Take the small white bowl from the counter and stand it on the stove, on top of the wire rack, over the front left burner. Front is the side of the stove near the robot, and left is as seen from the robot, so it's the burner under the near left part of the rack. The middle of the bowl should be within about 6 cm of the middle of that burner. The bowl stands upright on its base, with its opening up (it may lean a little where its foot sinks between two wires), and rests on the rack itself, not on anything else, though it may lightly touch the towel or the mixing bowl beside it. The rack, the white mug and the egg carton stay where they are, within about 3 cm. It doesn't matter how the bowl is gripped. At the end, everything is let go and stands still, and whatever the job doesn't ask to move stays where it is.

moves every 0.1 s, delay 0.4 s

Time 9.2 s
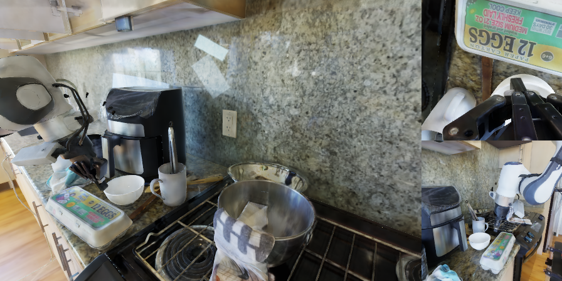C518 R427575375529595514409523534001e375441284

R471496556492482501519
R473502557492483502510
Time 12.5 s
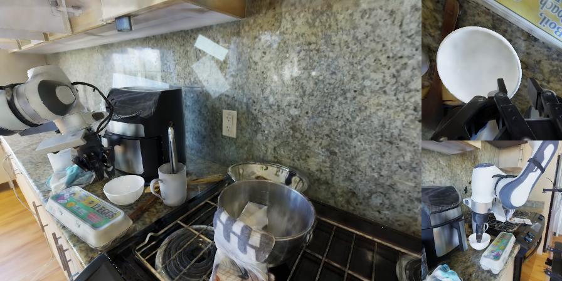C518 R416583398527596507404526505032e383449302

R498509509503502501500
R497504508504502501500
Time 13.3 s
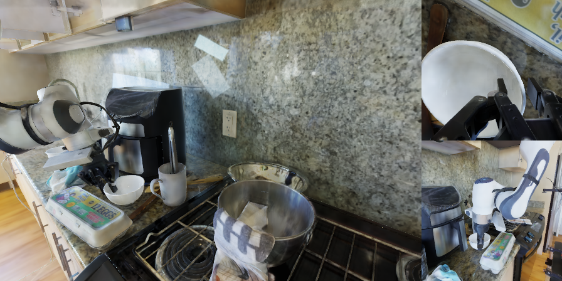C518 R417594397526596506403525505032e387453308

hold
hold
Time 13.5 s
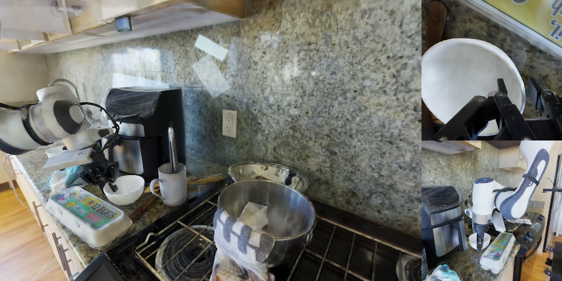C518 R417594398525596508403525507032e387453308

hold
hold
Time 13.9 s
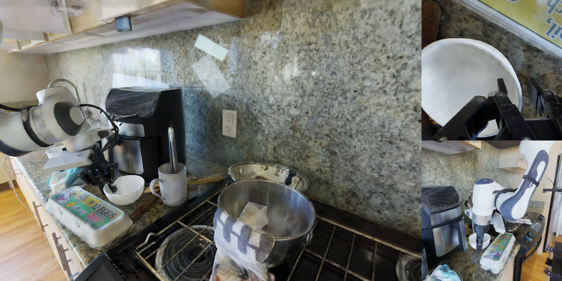C518 R416595398525597508403524508032e388454308

R500499500500500500472
R501499500500500500481
R500499500500500500491
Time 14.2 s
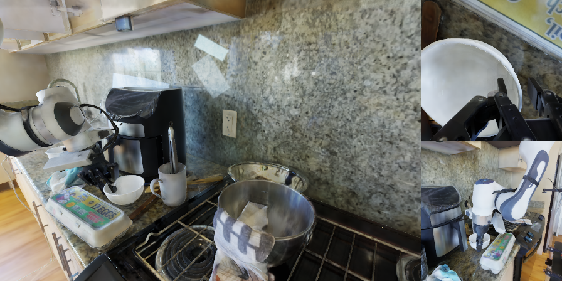C518 R416595398525597508403524508031e388454308

R499501498499500500493
R499501498500500500493
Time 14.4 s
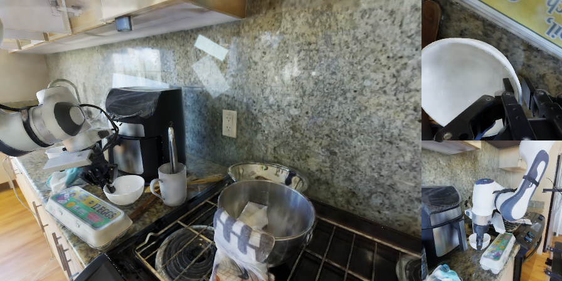C518 R416594399525596508403524507010e388454308

R499501498500500500493
R499501498
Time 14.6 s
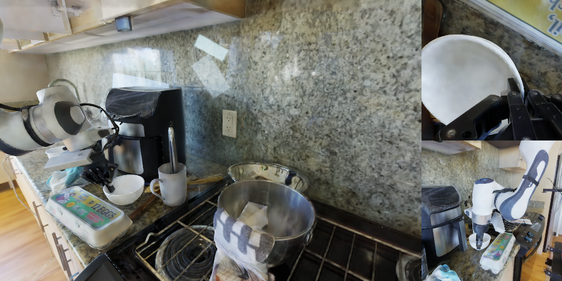C518 R417594399525596509403525508008e388454308

R499501498
R499501498
R499501498
R499501498
R499501498
R499501498
R499501498
R499501498
R499501498
R499501498
R499501498
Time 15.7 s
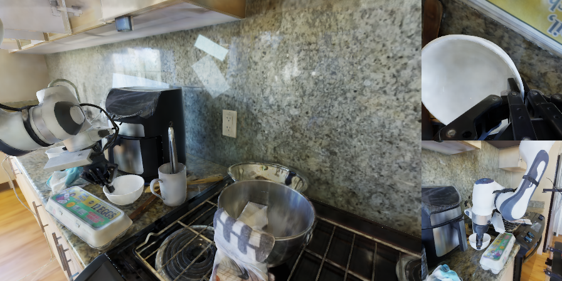C518 R417594399525596509403525507008e388454308

R499501498
R499501498
R499501498
R499501498
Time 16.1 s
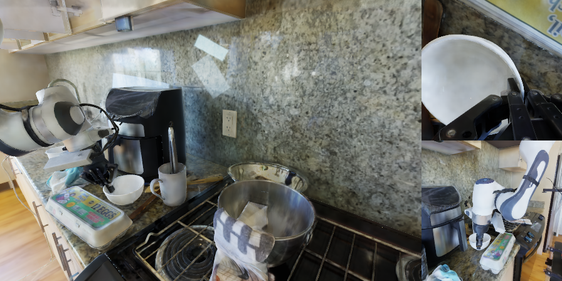C518 R417594399525596509403525507008e387453308

R499501498
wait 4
R499494499
R499488499
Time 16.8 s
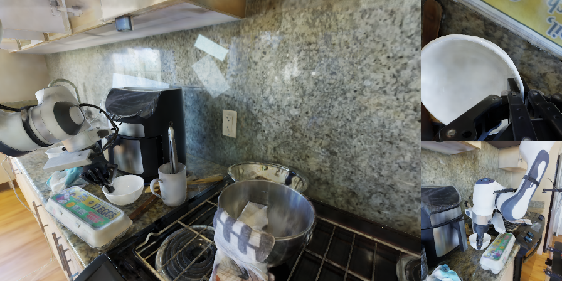C518 R416594399525596509403525507008e387453308

R498474498
R498461498
R500440495
R505420492499497498493
R517410475499497497493
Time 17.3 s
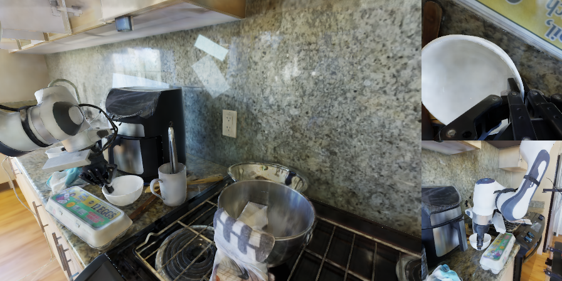C518 R416594398525596509403524508008e387453308

R526408459499497496493
R539426440499497496493
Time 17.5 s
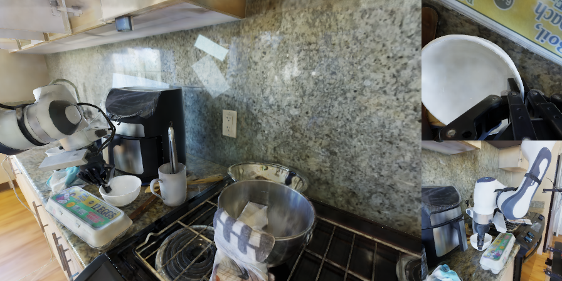C518 R414592397523597508403522510008e386452306

R547444428499497496493
R555464425499497496493
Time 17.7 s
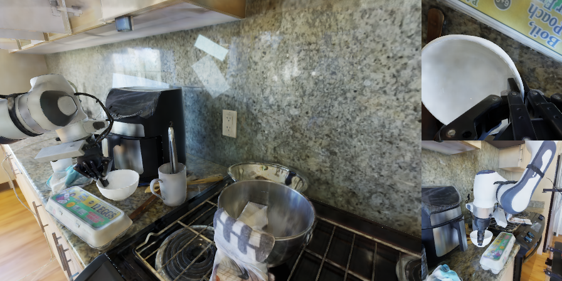C518 R414584396522597508403522510008e383448301

R560478427499497496493
R565488435501496497493
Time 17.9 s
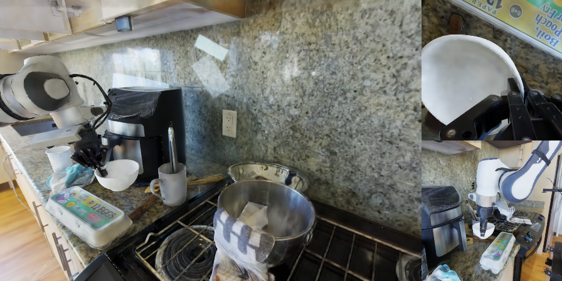C518 R418573392523597508403522510008e378444293

R567494443502496497493
R570500448502496497493
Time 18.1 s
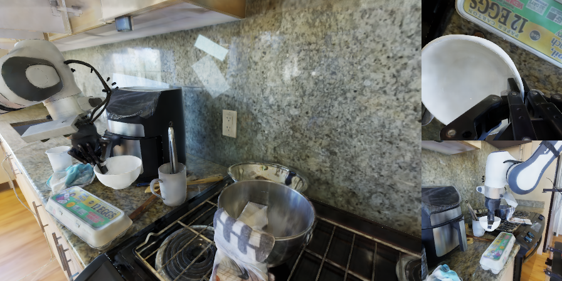C518 R427567377524597506403524510008e372440283

R571504452502496497493
R570510457502495497493
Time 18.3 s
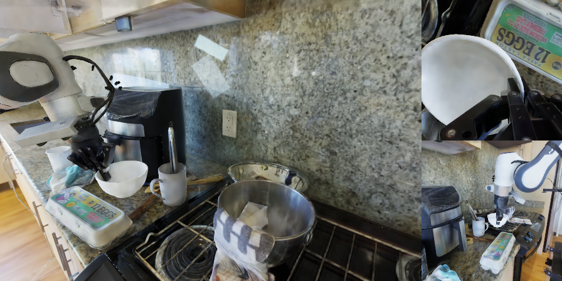C518 R433567368525597504404525510008e371439279

R570517461501495497493
R563520470501495497493
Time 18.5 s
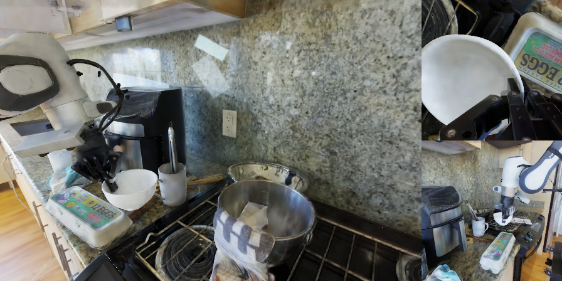C518 R443568358525597504404525511008e371439277

R557521477501495497493
R548516488501494496493
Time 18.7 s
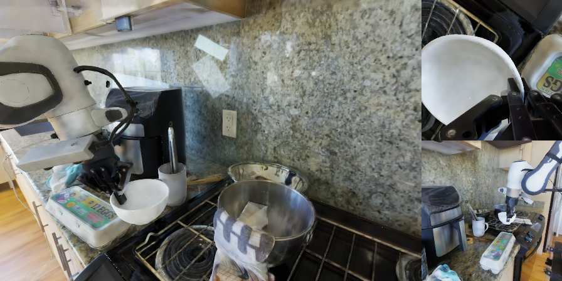C518 R452571349525597505404524511008e374439276

R543510496500494496493
R535500503500495496493
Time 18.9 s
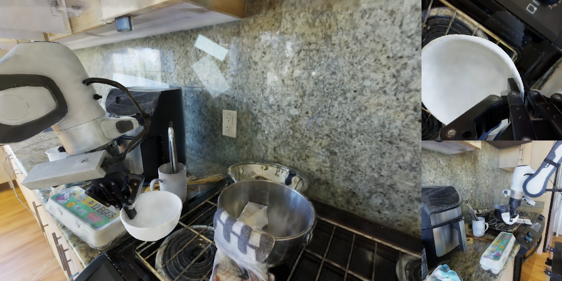C518 R461576340525597505404524512008e379440277

R530493508500495496493
R526487510501495496493
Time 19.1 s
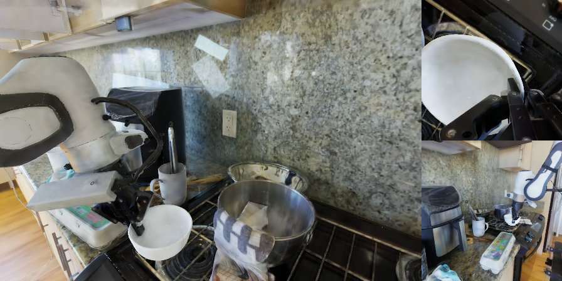C518 R465580336525597506404524512008e383441279

R524485509501495496493
R523485508501495496493
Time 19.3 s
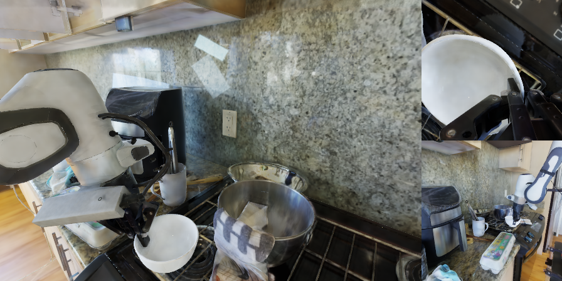C518 R468584334524597506403524511008e387442280

R523485508501496496493
R519487507500497497493
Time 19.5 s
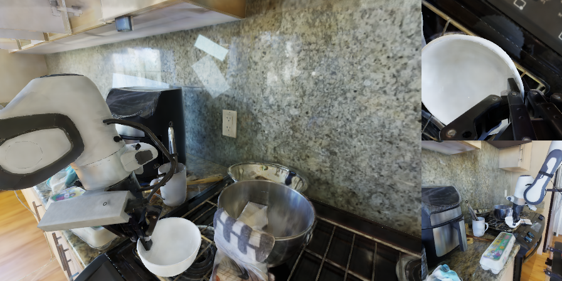C518 R469585334524597505403523511008e388443281

R512492506500498498493
R505497504
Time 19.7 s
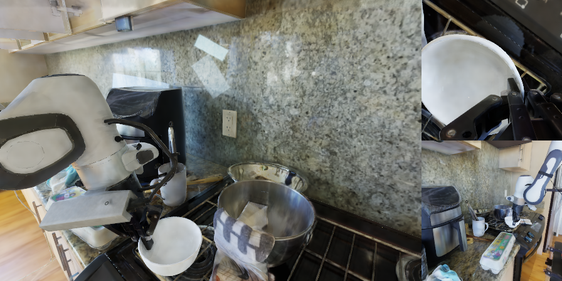C518 R469585334525597506403524510008e388443281

R499501501
R498503499
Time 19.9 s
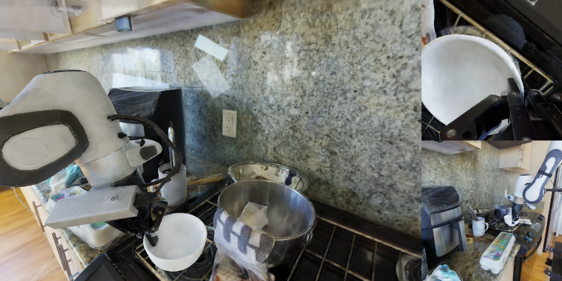C518 R472583335526596507404526509008e389443281

R498502498
R499501498
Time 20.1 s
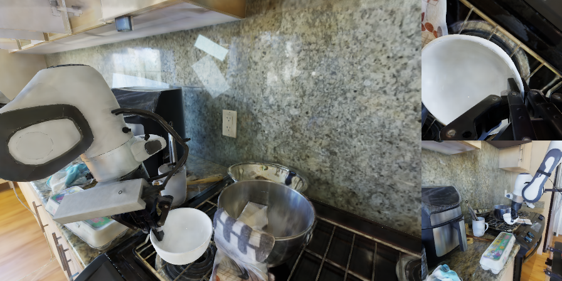C518 R475581336528596508404528508008e389443281

R499499498
R499499499
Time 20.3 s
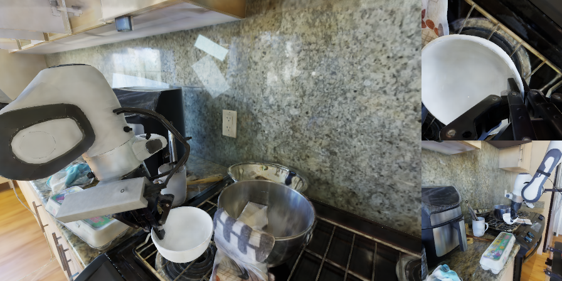C518 R475581336528596508404527507008e389443281

hold
hold
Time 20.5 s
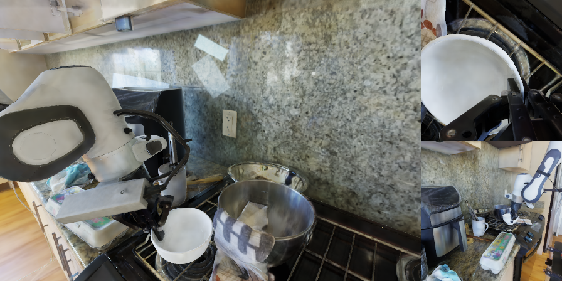C518 R475582336528596508404527507008e389444281

hold
hold
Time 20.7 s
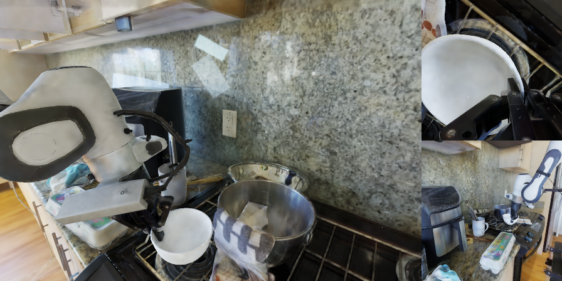C518 R475582336527596507404527507008e389444282

R500502500
R500506500
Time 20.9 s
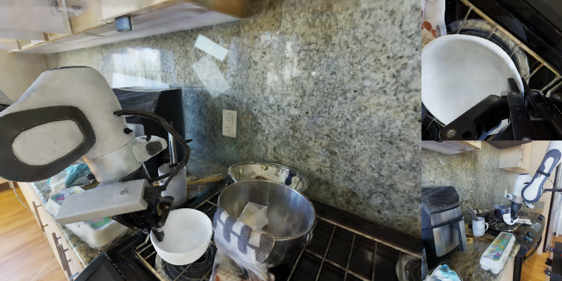C518 R475582336527596507404527507008e389444282

R500509500
R500512500
R500512500
R502511500
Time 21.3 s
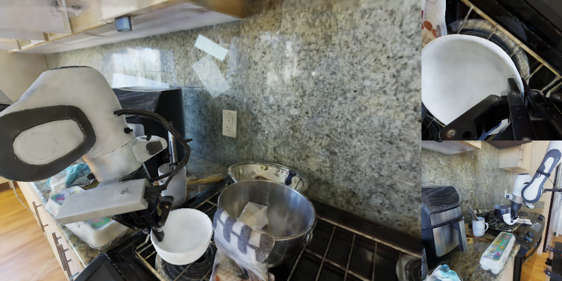C518 R475582336527596507404527506008e389444282

R503509501
R504508503
